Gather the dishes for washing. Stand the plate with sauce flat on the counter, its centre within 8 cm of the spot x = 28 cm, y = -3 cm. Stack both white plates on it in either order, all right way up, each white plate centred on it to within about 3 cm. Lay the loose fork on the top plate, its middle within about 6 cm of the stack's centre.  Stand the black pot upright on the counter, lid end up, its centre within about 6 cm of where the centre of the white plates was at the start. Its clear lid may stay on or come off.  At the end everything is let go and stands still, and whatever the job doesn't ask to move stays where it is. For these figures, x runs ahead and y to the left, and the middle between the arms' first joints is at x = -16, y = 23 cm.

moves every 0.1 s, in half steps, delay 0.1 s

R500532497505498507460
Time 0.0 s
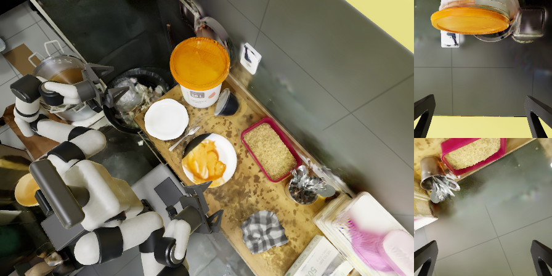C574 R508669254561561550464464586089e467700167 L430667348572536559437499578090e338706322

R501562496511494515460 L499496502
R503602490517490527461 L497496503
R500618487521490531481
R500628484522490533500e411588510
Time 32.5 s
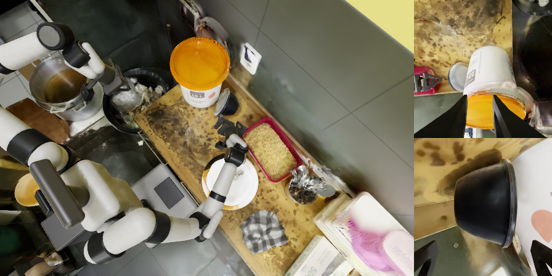C574 R527747343498554584411461523089e494718228 L432679347530594516451501587025e343637320

hold
hold
R499510520499504502500
R498518537499508502500
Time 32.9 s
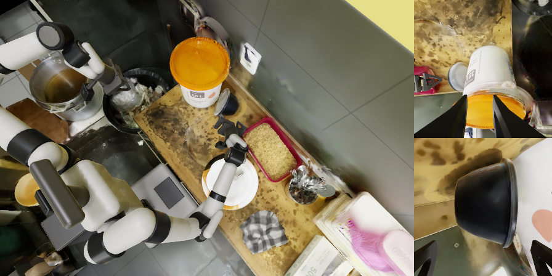C574 R527747344499554584411461524089e494717229 L432679347530594516451501587025e343637320

R496522546e505480535
R501522543e510468535
R512518539
R515516538
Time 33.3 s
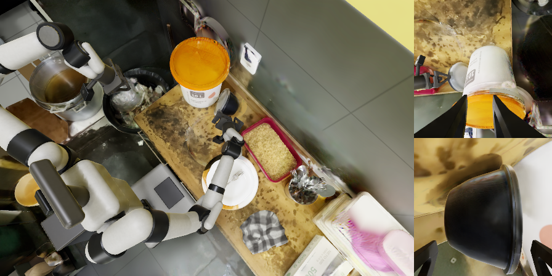C574 R526753352501556583412461527089e494715236 L431679347530594516451501587025e343637320

R500514544
R494518542e500464550
R497514539e503456547
R503508534
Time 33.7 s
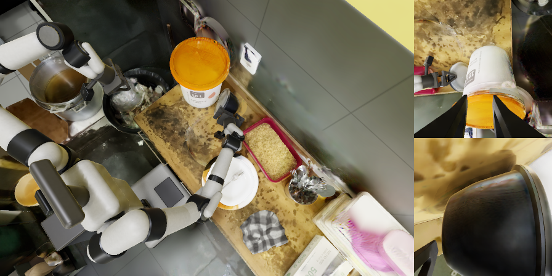C574 R527759359501556583412461528089e494711245 L431679347530594516451501587025e343637320

R505494522
R497494510
R499496502
hold
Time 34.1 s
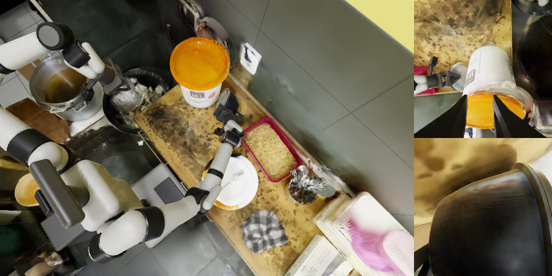C574 R527759363501555583412461527089e493708250 L431679347530594516451501587025e343637320

hold
hold
hold
hold
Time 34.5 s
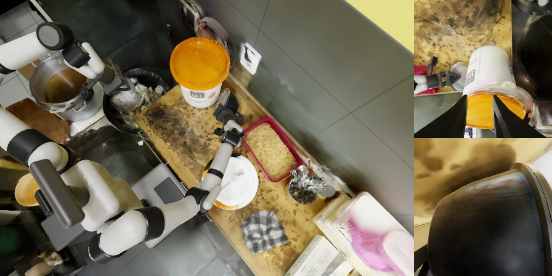C574 R527759363501555584412461527089e493708250 L431679347530594516451501587025e343637320

hold
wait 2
R500500500500500500477
R500500500500500500477
R500500500500500500487
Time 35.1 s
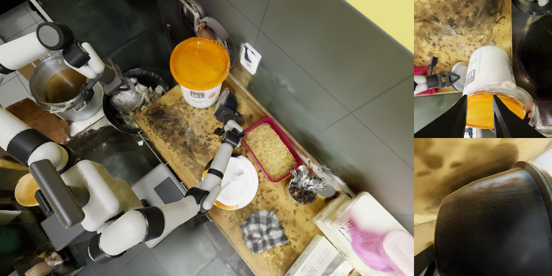C574 R527759363501555584412461527077e493708250 L431679347530594516451501587025e343637320

R500500500500500500492
R500500500500500500492
R500500500500500500492
R498476483
R500452466
R487452440499502507490
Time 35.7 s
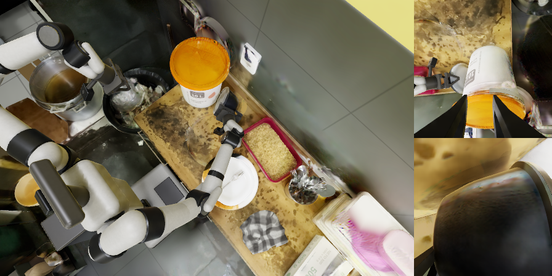C574 R526754362500553585412460525075e494708246 L431679347530594516451501587025e343637320

R473468423497506516490e525498394
R444494402499510530490e514512374
R427504390499512538490
R414512400501514543490
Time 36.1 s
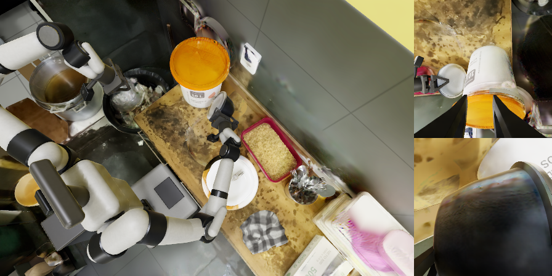C574 R517745348496550586420447527075e498709226 L431679347530594516451501587025e343637320

R414510413502514541490
R399508440502514541490
R390508461502512541490e459544437
R378512485502512541490e450560464
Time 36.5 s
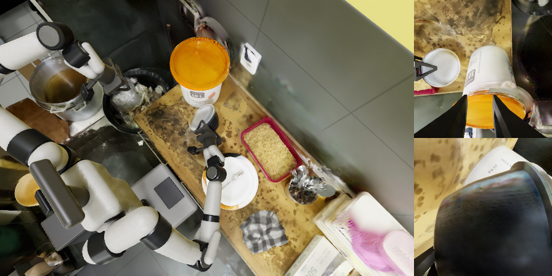C574 R498744333490545589441426532075e494714206 L431679347530594516451501587025e343637320

R368516500502512541490
R365516516504510539490
R368512528505510541490
R384522547507512539490
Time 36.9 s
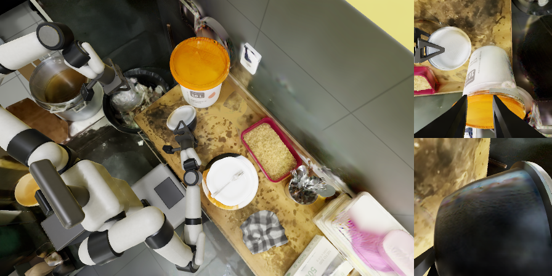C574 R473746334486539591466412533075e483726203 L431679347530594516451501587025e343637320

R389528562506510536490
R414538564504508529490
R430536559502506525490
R463534542503504515490e447534539
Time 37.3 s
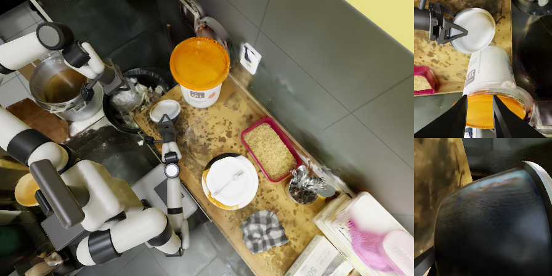C574 R453753345484533593489406532075e469739211 L431679347530594516451501587025e343637320

R480532527504502508490e463522526
R487536515
R490538512
R492518506
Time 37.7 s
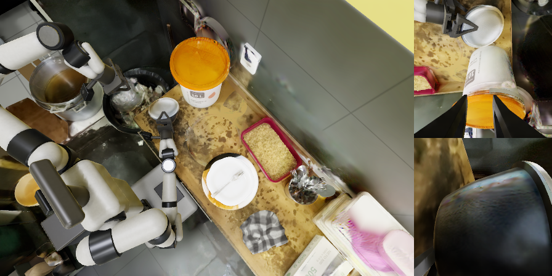C574 R450761351485531594495405531075e462743217 L431679347530594516451501587025e343637320

R495506503
R496504499
R494504498
R494504498
R494504498
R496504499
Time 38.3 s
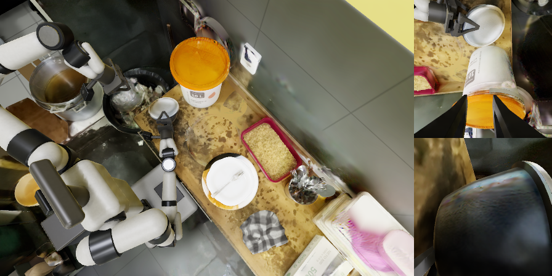C574 R450761351484531594495405530075e462744218 L431679347530594516451501587025e343637320

R496504499
R498504499
R498504499
hold
R500502500500500500517
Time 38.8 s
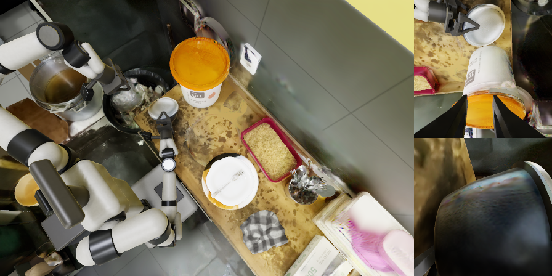C574 R449762351484531594495405530075e462744218 L431679347530594516451501587025e343637320

R500502500500500500517
R500500500500500500512
R500494500
R502494501
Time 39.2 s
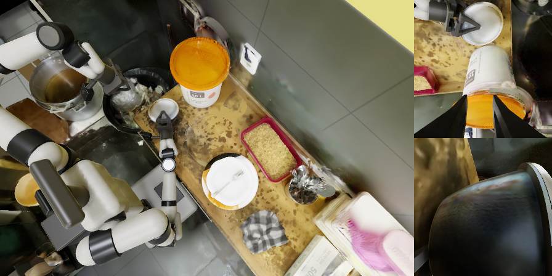C574 R449763351484531594495405531089e462744217 L431679347530594516451501587025e343637320

R500496503
R502496501
R505496478
R509496455
R511498439
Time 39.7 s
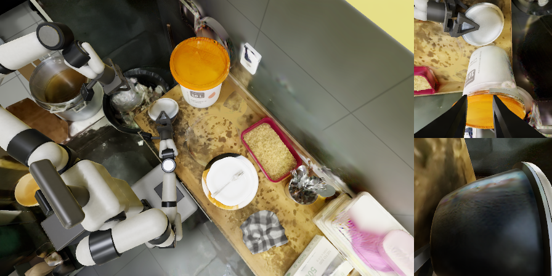C574 R450761349484530594494405530089e462743215 L431679347530594516451501587025e343637320

R511502434
R514470421
R516444409
R517448423
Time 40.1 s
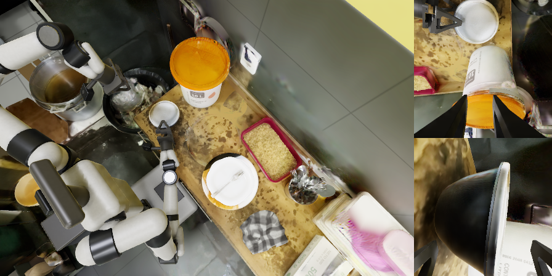C574 R451755335483529594494404528089e465739202 L431679347530594516451501587025e343637320

R513474443
R507498470494502501500
R503502490
R504506498
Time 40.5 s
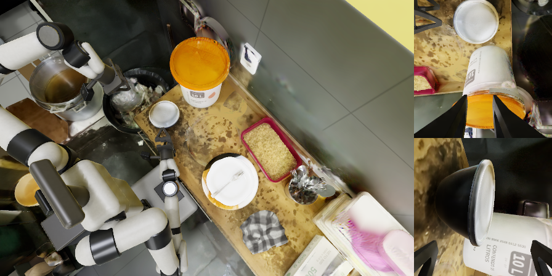C574 R453749325482530594494404529089e469733192 L431679347530594516451501587025e343637320

R506506499
R506506499
R503504500
hold
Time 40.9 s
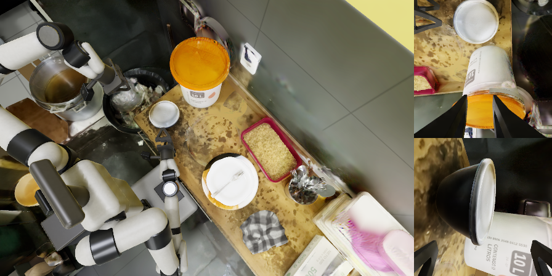C574 R453749325483530594494405529089e469733192 L431679347530594516451501587025e343637320

hold
hold
hold
hold
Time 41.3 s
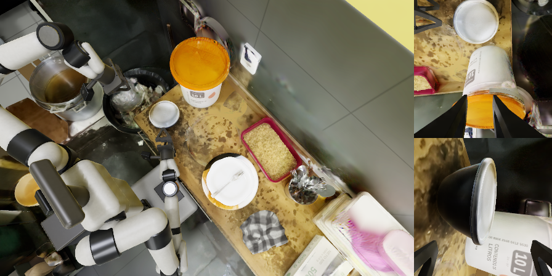C574 R453749325483530594494405530089e469733192 L431679347530594516451501587025e343637320

hold
hold
hold
hold
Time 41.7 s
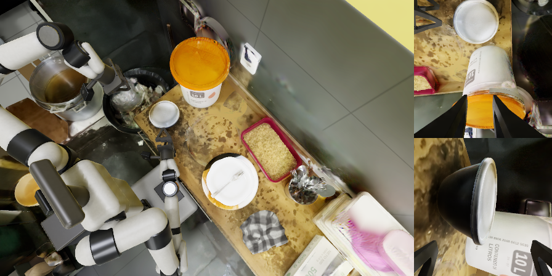C574 R453749325483530594494405530089e469733192 L431679347530594516451501587025e343637320

hold
hold
hold
hold
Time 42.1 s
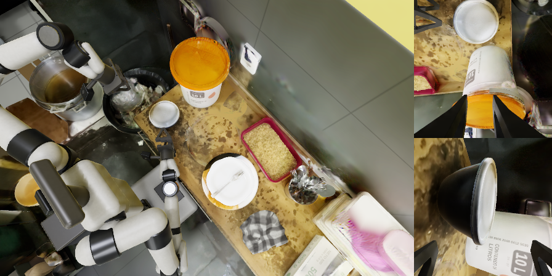C574 R453749325483530594494405530089e469733192 L431679347530594516451501587025e343637320

done
